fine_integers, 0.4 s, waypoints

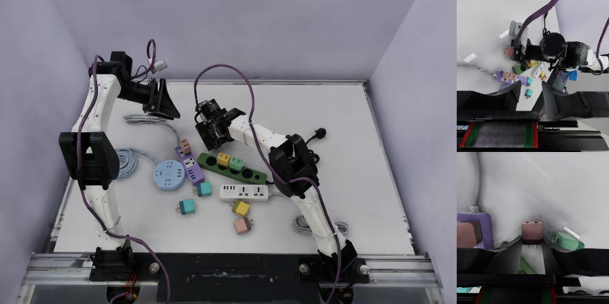R 437 55 20, 43 29 -86, 56 -83 0, 41. L 418 174 212, 12 -85 -52, -44 -51 74, 52. Camera -162 -4 934, 52 1 -85, 1 -100 -1
43706,5530,1974,-27623,-8422,-7657,4122,41755,17356,21172,21008,-4180,4012,5178

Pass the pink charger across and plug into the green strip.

43653,5530,4947,-27610,-8422,-7676,0,41738,17349,21183,21002,-4175,4004,5108
